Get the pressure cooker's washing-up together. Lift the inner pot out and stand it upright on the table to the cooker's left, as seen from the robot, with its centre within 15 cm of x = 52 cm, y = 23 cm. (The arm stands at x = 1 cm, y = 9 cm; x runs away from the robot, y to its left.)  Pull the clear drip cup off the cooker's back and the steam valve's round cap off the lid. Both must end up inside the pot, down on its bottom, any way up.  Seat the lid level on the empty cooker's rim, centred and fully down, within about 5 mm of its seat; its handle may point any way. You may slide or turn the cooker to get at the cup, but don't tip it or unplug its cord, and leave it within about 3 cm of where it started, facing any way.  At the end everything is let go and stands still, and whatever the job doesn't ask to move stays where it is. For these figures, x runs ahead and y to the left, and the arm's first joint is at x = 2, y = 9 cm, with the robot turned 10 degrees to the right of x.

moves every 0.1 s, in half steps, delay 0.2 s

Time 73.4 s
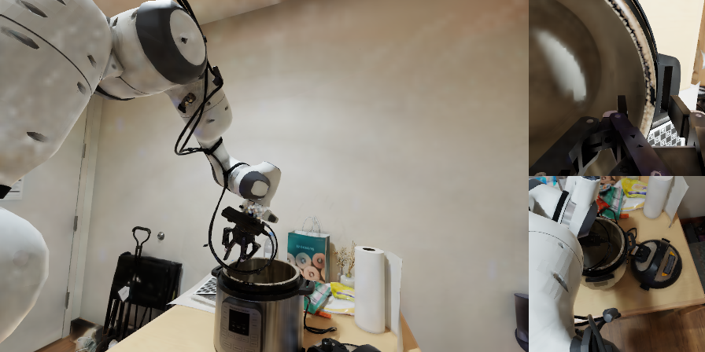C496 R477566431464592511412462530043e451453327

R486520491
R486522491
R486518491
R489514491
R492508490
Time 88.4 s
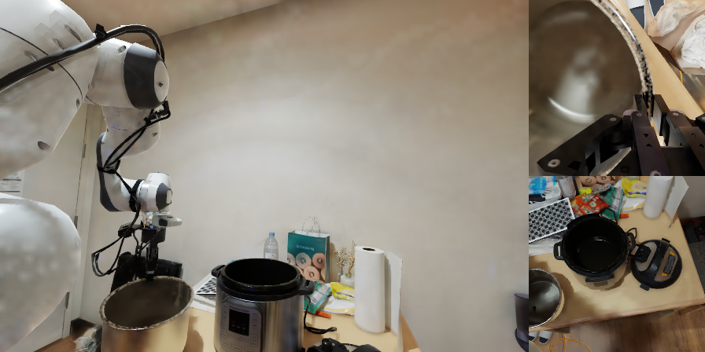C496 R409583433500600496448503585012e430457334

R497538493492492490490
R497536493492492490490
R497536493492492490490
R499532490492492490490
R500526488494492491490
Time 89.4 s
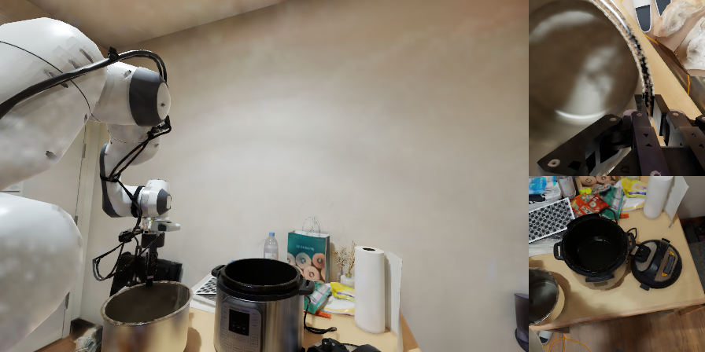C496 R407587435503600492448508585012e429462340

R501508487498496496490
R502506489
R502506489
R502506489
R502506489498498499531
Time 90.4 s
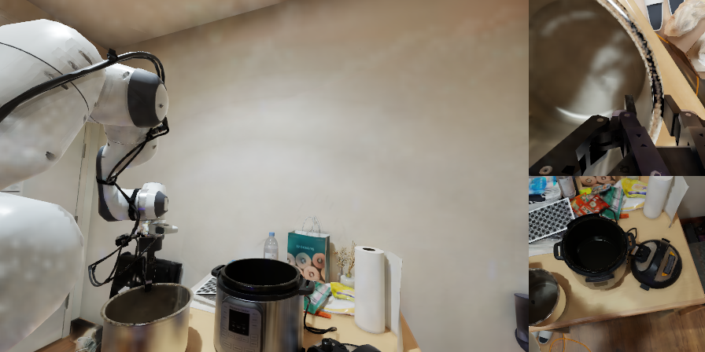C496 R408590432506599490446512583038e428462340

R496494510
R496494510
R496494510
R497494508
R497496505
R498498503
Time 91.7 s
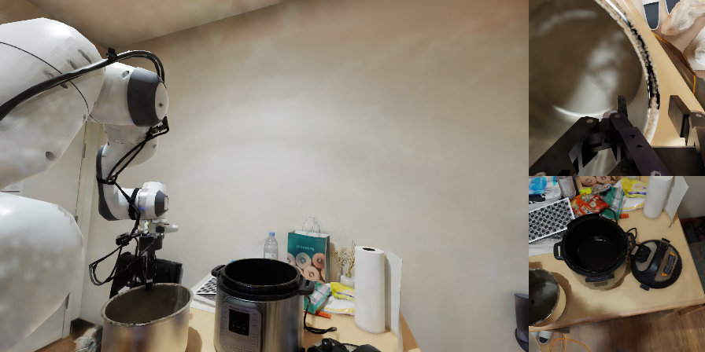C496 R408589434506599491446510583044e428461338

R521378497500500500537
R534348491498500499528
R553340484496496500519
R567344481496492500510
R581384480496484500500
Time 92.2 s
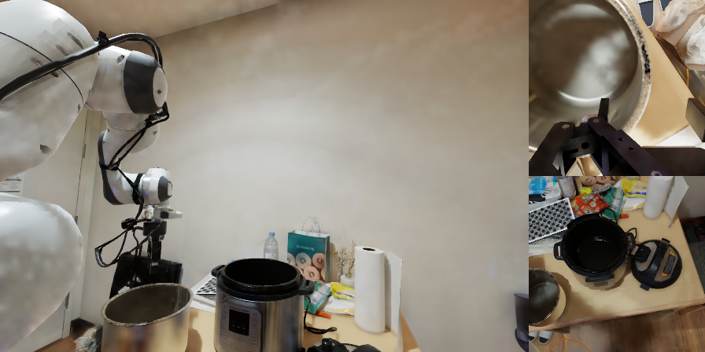C496 R411570436505600494445508583081e430456333

R587420482497480501500
R590450481496476502500
R568476482496480502500
R571490478496476502500
R574498476496472502500
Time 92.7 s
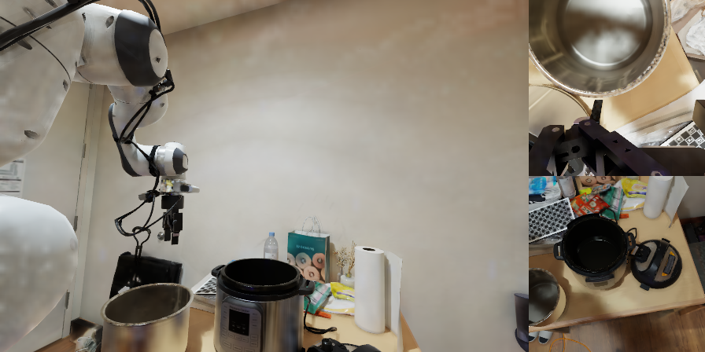C496 R428552436504600496434506575083e434450325

R586500476499468502500
R594502479501466503500
R599502482502464504500
R595504484502464504500
R594504486504464505500
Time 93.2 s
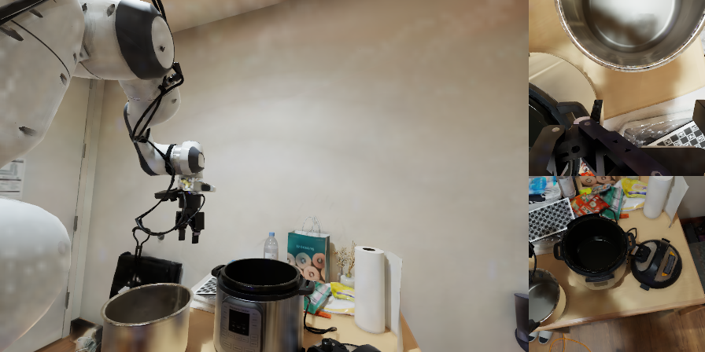C496 R443552434503600496421505562083e438449323

R588504487505464503500
R581504488505468503500
R562504487503474502500
R545514488502480501500
R532522490502484501500
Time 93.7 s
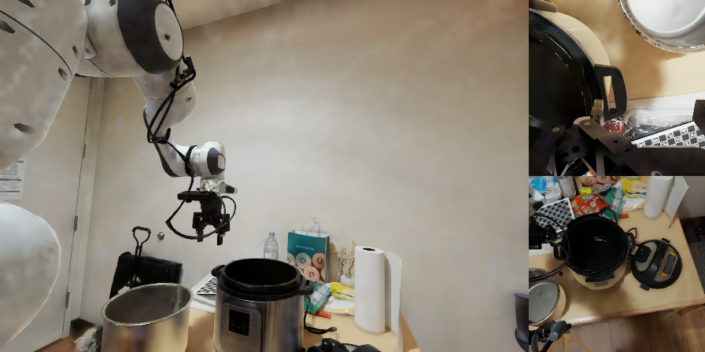C496 R461552433501600498409501543083e442448322

R526526493502486501500
R523528493502490501500
R522528495500492500500
R518526497500492500500
R517526499500494500500
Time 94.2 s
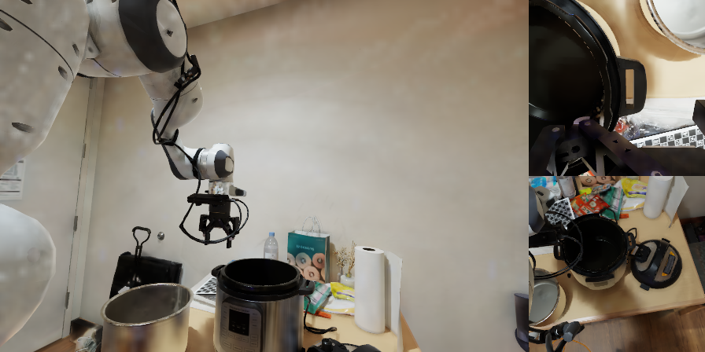C496 R466555432500600499407500536083e444448322

R516526501502494501500
R518526502
R514522500500496500500
R510518499
R506514502
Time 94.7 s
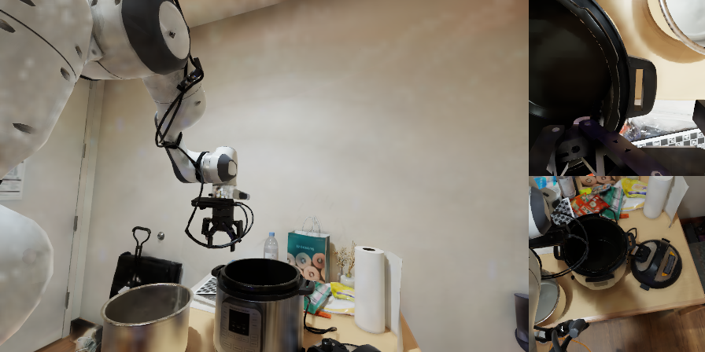C496 R469557432499600499405499532083e445449323

R503512502
R503510502
R503510502
R504508500
R503504499
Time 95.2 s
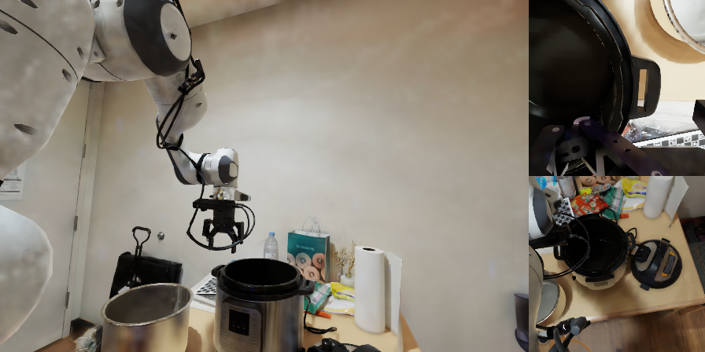C496 R469558432499600499405499532083e445449323

hold
hold
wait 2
R500524500
R502544501501502498500
R502548501
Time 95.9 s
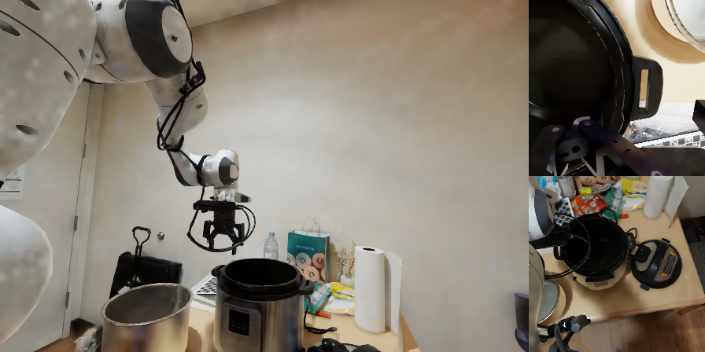C496 R469560432499600500405499532083e446450324

R500554500
R500548500
R500542500
R500534500
R500528500
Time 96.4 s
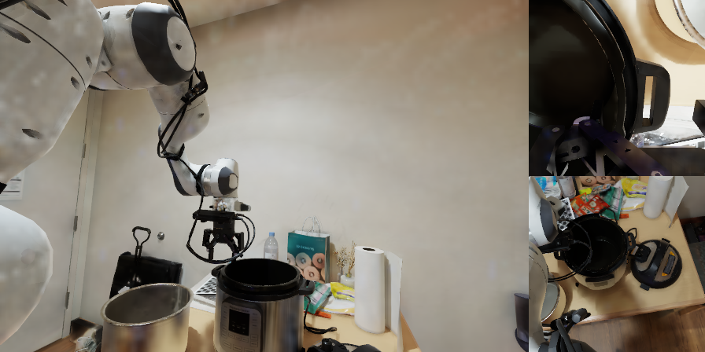C496 R469568432499600500405499532083e446451327

R500524500
R500522500
R500522500
R501522498
R501518498
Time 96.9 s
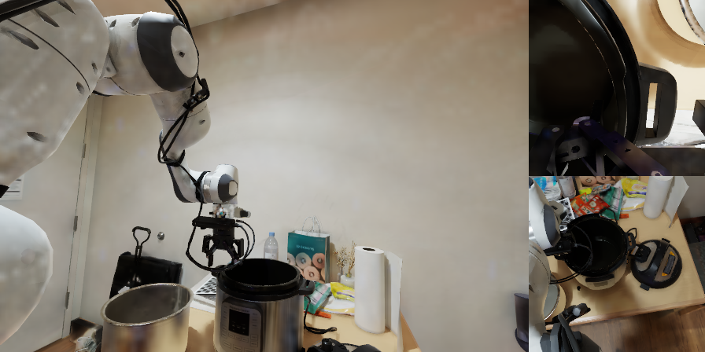C496 R469573432499600500405499532083e447453328

R501512498
R500506500
hold
hold
hold
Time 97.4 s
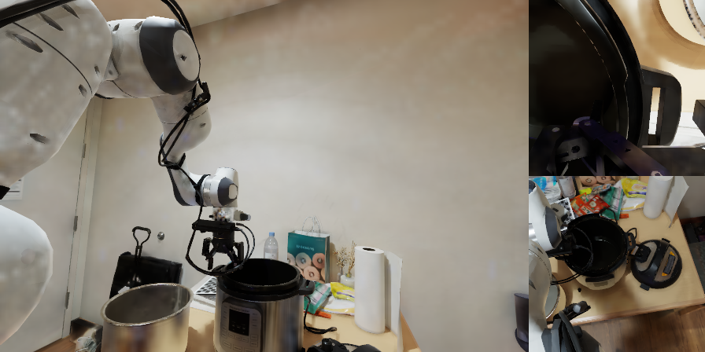C496 R469575432499600500405499532083e447453329

R500502500498502499460
R500502500498502499460
R500502500500502500460
R500502500500502500460
R500500500500500500460
R499500502500500500460
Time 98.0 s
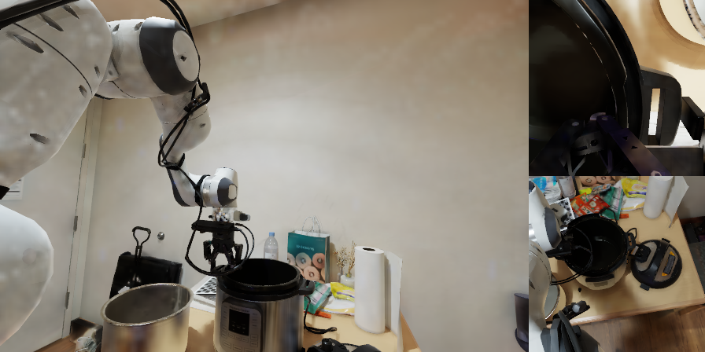C496 R469575432500600500405500533056e447454329

R499500502500500500460
R499500502500500500460
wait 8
R503490492501510506490
R503480483504520509490
R504472474506526513490
R506462464506532516490
R499462452506526516490
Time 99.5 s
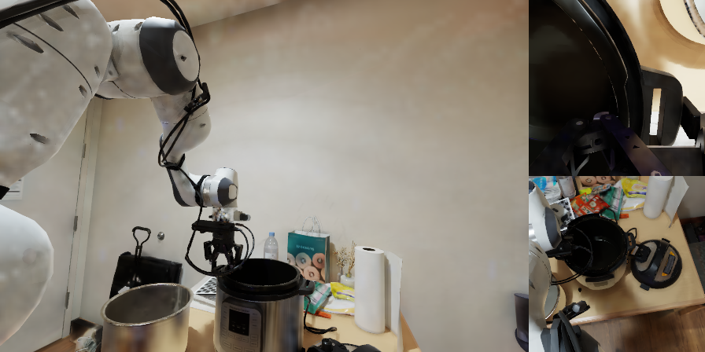C496 R469575432498600501407498535057e447453329

R494460442503516514490
R488464433502506511490
R479466425498500511490
R475468420496496510490
R474470417496494510490
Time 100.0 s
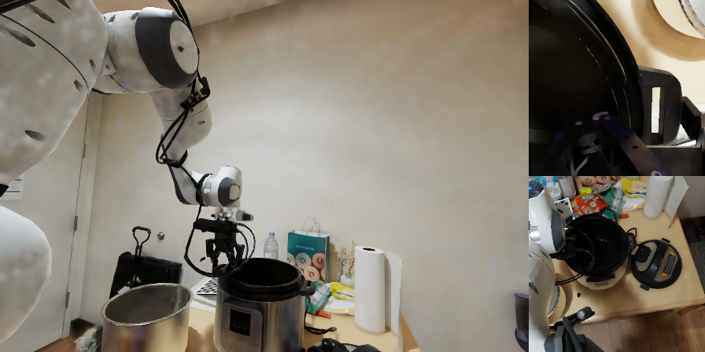C496 R470574431496600504407494537057e447452327

R474470415496494510490
R475470416496492510490
R476470414496492510490
R479470413495492508490
R481470414496492507490
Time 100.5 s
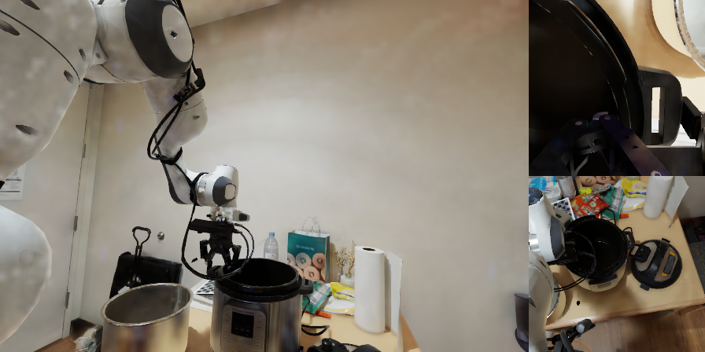C496 R466573425495600503403494524057e445449322

R484470414496492507490
R484470414497492508490
R486470413497492508490
R488470414497492508490
R491470414496494507490
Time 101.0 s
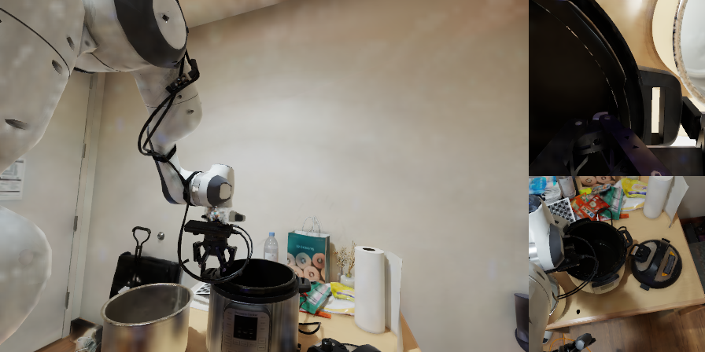C496 R463574419494600502401494514058e444447319

R492470415496494507490
R494470416496494507490
R495470414496492507490
R498470413498492506490
R498470413498492506490
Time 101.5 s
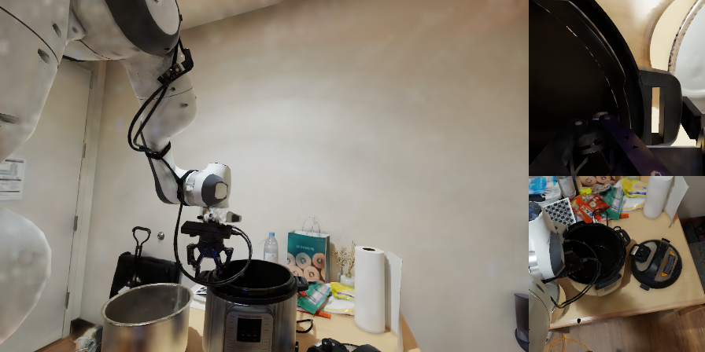C496 R461573413494600501400494501058e443444314

R501470413498492506490
R502470426497498505490
R505470437497504505490
R501480451497502501490
R498486458498496499490
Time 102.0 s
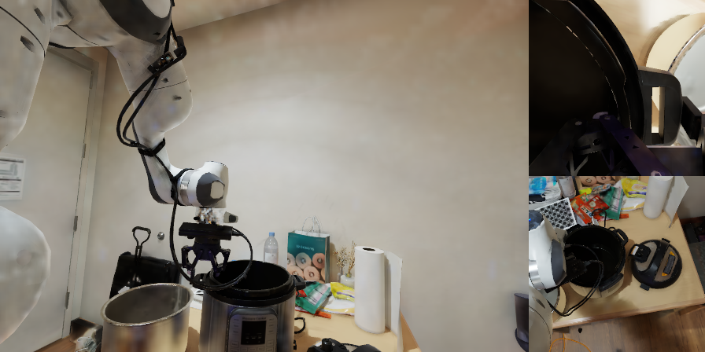C496 R460573407493600500401493491058e442443311

R495490464498492496490
R497488467499494497490
R500488474500492496490
R499490478502490494490
R496496481500486493490
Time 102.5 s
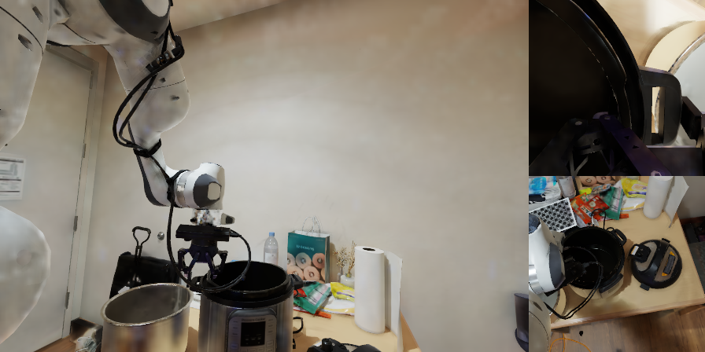C496 R459575406495600499401495488058e441443310

R495500482501484491490
R491504485500484493490
R492504483502488494490
R492504483502490497490
R492504483501490498490
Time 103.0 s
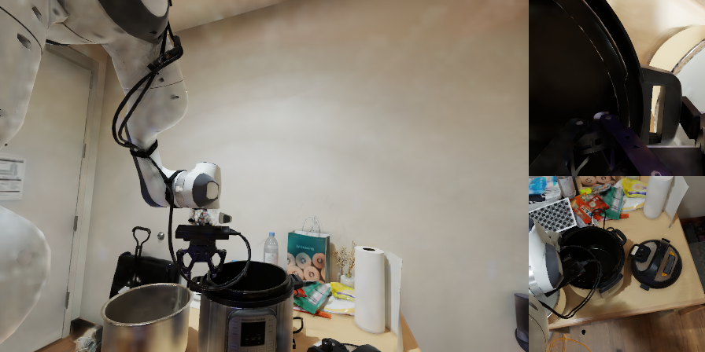C496 R459574406499600499401499483056e441443310

R492504483501490498490
R492504483501492498490
R492504483501492498490
R492504483501492498490
R492504483501492498490
R493502489501494498490
R497502493501498498490
R498502496
R498502496501500498527
R498502496501498498527
R498502496501498498527
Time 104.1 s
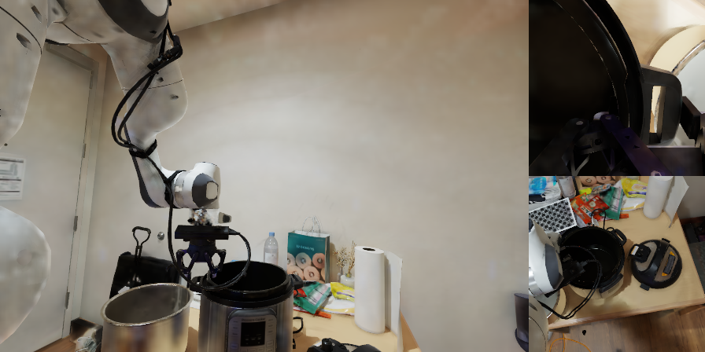C496 R459574406499600500401499483059e441443310

R498502496501500498520
R500500496500500500512
R502500494
R503500495
R505498496
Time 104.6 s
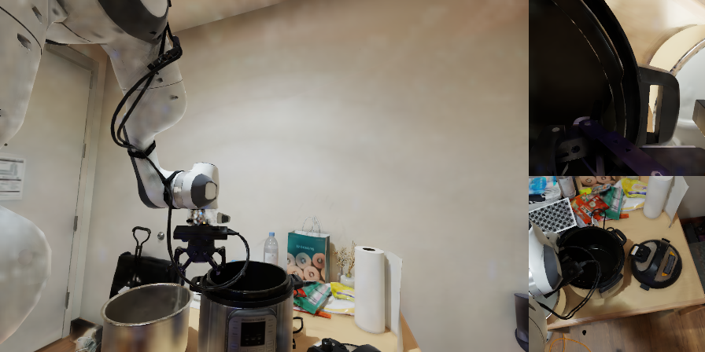C496 R458575406500600500401499483083e441443310

R504498498
R504498498
hold
hold
hold
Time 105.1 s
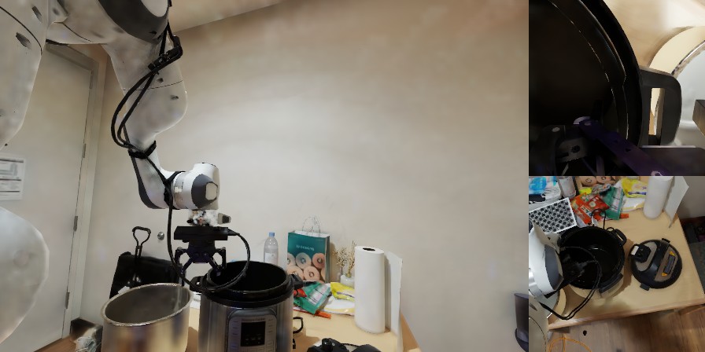C496 R459575406499600500401499484083e441443310

hold
hold
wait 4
R498462499
R498428499
R509398515498500499487
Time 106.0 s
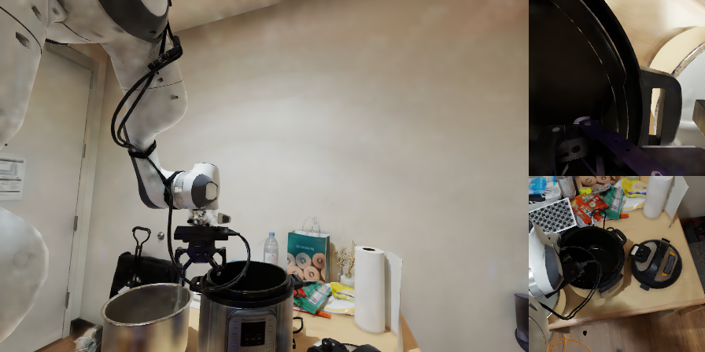C496 R459574406500600500401500483083e441442309

R517380530495500497487
R530408554492500495489
R542446572490502494500
R549484583488502493500
R554510594486504491500
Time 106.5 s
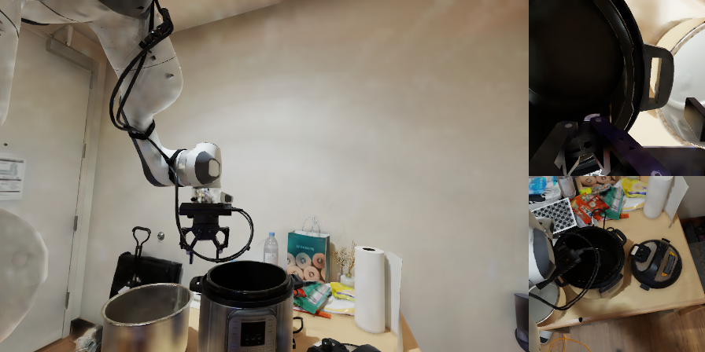C496 R462556411503600502402503482069e440441306

R556520602486506491500
R557522605485506490500
R556518606485506490500
R556516606485506490500
R556514606486506491500
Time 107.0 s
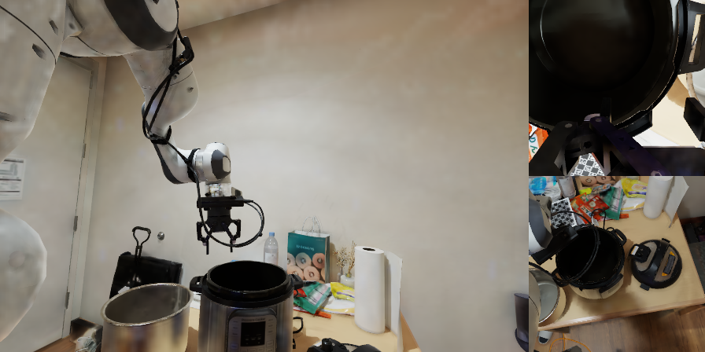C496 R471556426508600498402508481069e444446317

R556514606486506491500
R552514604488506490500
R547516598488506490500
R536516582488506490500
R525526568486506491500
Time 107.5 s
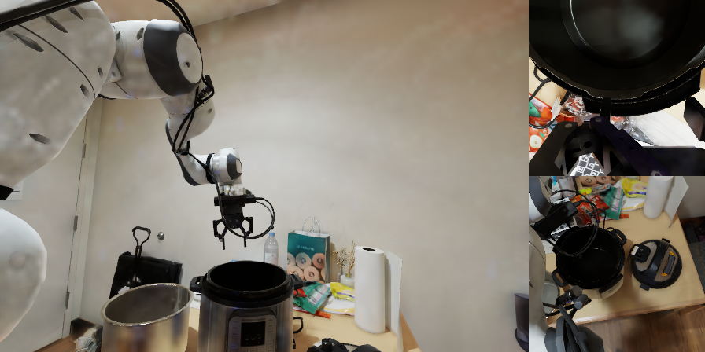C496 R481555442512599494402511481069e448456332

R519534557488506493500
R514536549488506493500
R511536542488506493500
R508532536488506493500
R506528532490506494500
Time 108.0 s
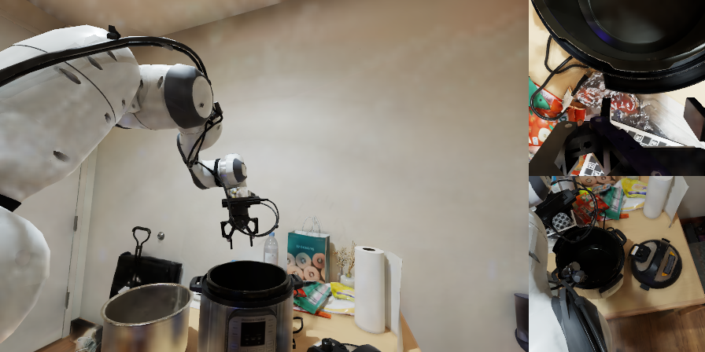C496 R485558450514599491403513481069e451465341

R505526529491506492500
R504526527491506492500
R504526524491504492500
R502522520492504495500
R499520516492504495500
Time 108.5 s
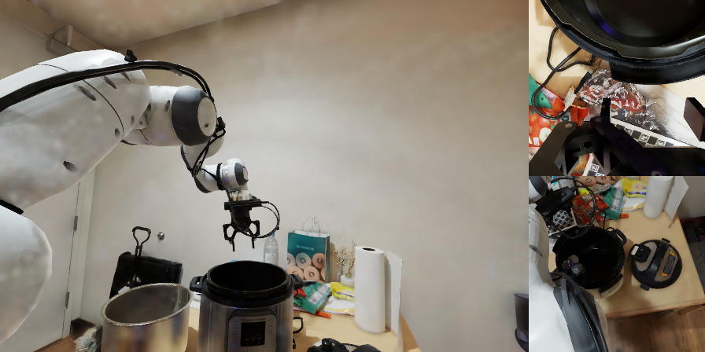C496 R486561454516598488403513482069e451471346

R500516512493504496500
R497514508494504494500
R497514505494504494500
R495514504494504494500
R496512507496504495500
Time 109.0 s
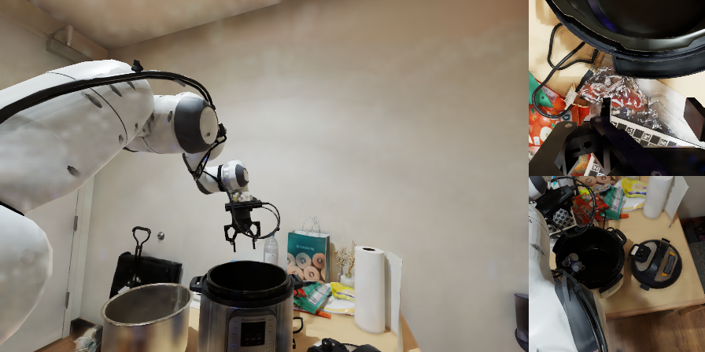C496 R486562455516598487403514482069e451474349

R497506508
R503500507
R505494503
R504494500
R501496498
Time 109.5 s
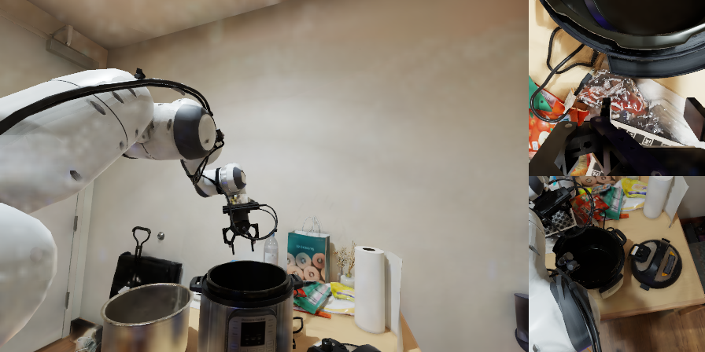C496 R486564456518597485403516483069e450477350

hold
hold
hold
hold
hold
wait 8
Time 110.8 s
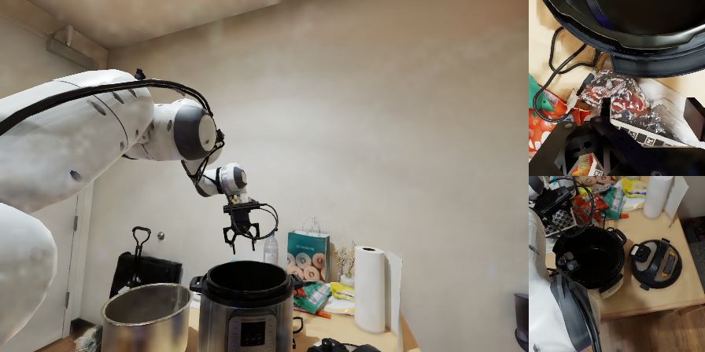C496 R486564456518597485403515483069e450477350

hold
R500496500
hold
hold
hold
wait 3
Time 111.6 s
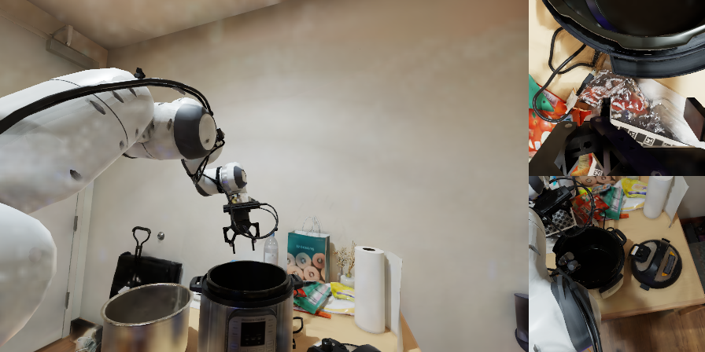C496 R486563456518597485403515484069e451477350

R502528501495500497500
R502554501490502494500
R502578497485502490500
R505590496480502487500
R506570502484502488500
R510558504483504489500
R512546503485504490500
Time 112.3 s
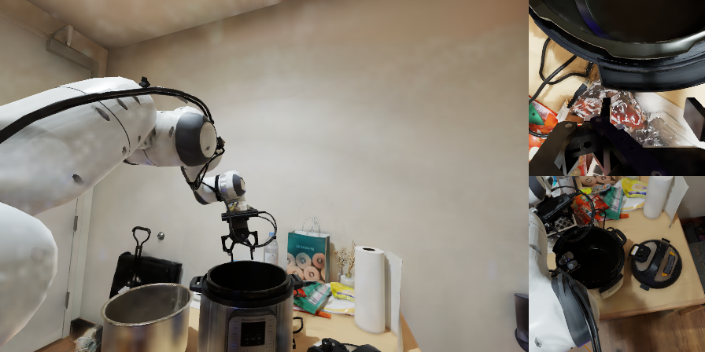C496 R485576453519596477403515483069e450482353

R515540502485504490500
R516536501486502489500
R514532500486502489500
R513526499486502489500
R512520500488502490500
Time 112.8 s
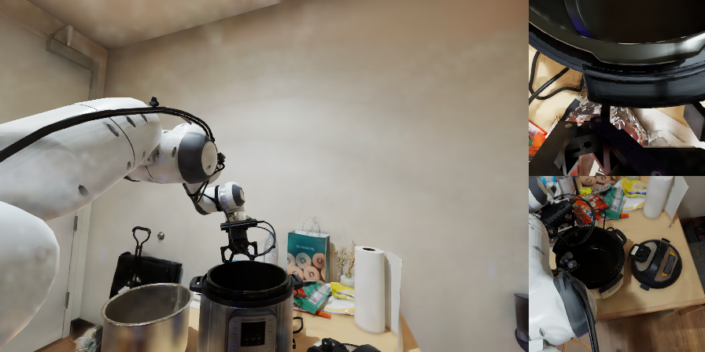C496 R486582450520593470403515483069e450489356

R512514500488502490500
R511510498488502490500
R512508496488502490500
R511506493488500490500
R508504495489500491500
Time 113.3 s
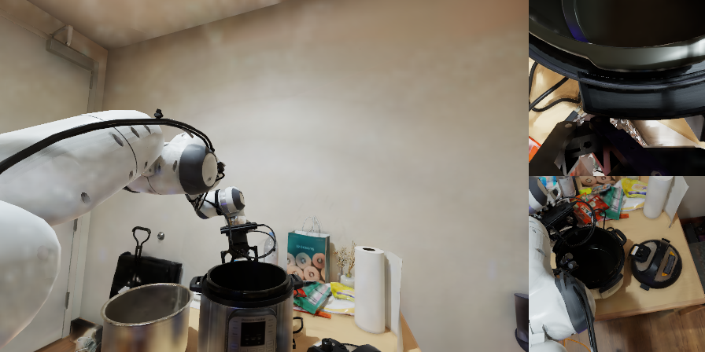C496 R487585448520591464402516484069e450494358

R507504497491500492500
R506502499493500493500
R506502499494498491500
R506502499494498491500
R506502499495498492500
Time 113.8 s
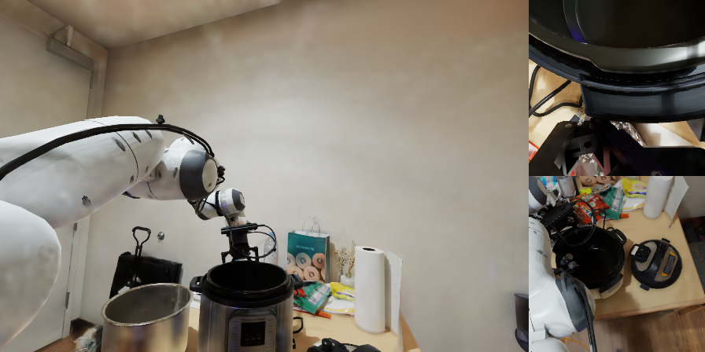C496 R487585448521591463402516484069e450497359

R503500499494498494500
hold
R503494502
R502492504
R502490504
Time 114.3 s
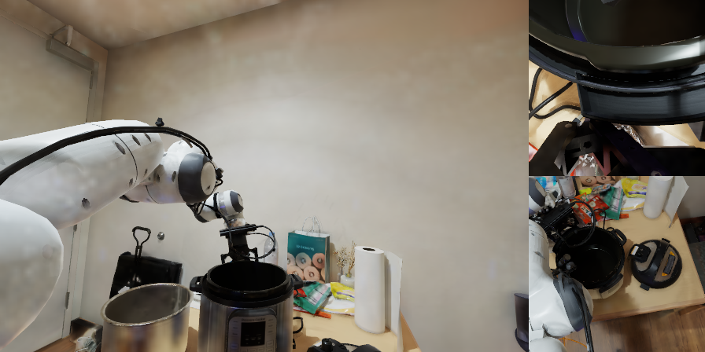C496 R487587448523589461403518483069e449499360

R502490504
R502490504
R502492504501500498460
R502494504500500500460
R501496503502500501460
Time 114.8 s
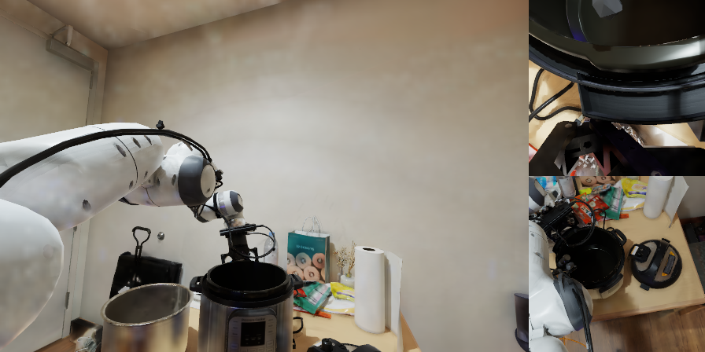C496 R487586448524589460403519483067e449500360

R500502500500500500460
R495506497499500502460
R495506497499502502460
R495506497499502502460
R495506497
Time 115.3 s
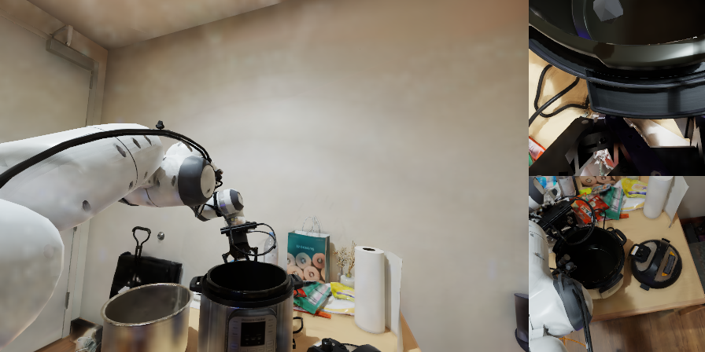C496 R488585448525589461403519483049e449500360

R495506497
R495506497
R495506497
R495506497
R495506497
R495506497
R495506497
R495506497
R495506497
R495506497
R495506497
R494504506503500502490
R492504516506500502490
R489502533514498504490
R487502551520496506490
R482480569532494506490
R479458586544492509490
R481412583553490510490
R484366570556490509490
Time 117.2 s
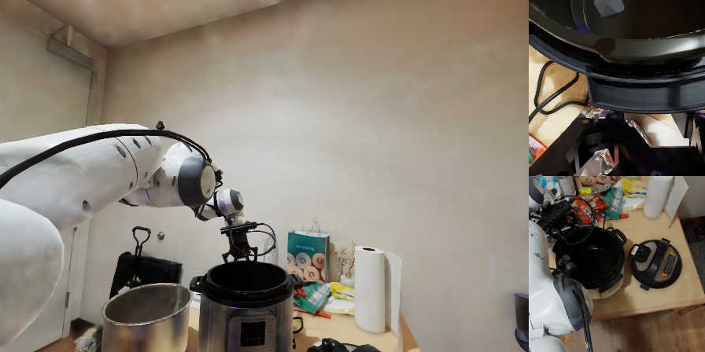C496 R487585451524590465403519483048e449497359

R486374536540494509490
R486406503525498509490
R486456491514498509490
R488494493510498506490
R492508497508498505490
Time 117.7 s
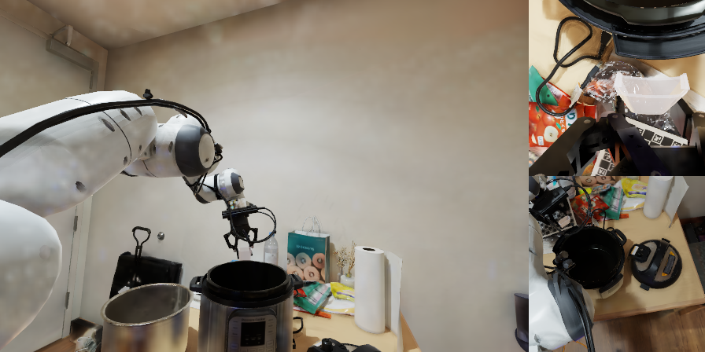C496 R486567460523596485404520483047e449484354

R493506503508498505490
R494498501507500504490
R495498497505500503490
R496502495
R496506495
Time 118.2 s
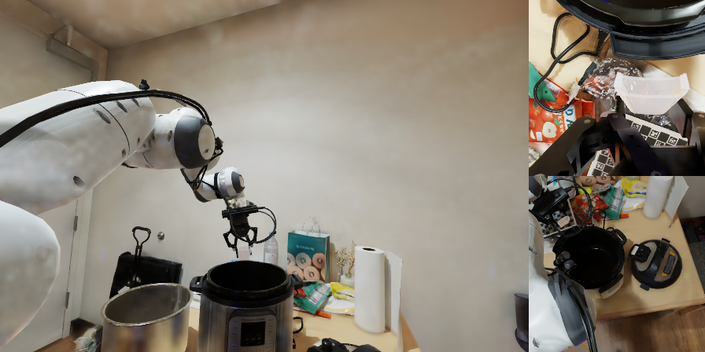C496 R486567461521597489403519483047e449480352

R498508496
R500506500
R501504503
R502502504
R502500504
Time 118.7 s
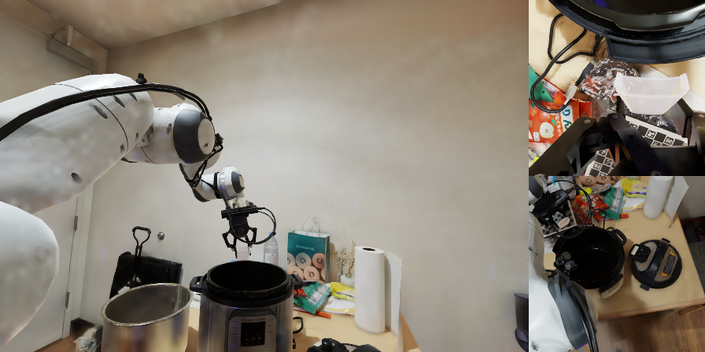C496 R485568460520597489403518483047e450478351

R502500504
R502500504
R502500504
R502500504
R502500504
R502500504
R502500504
R502500504
R502500504
R502500504
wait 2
R481476488
R462448474
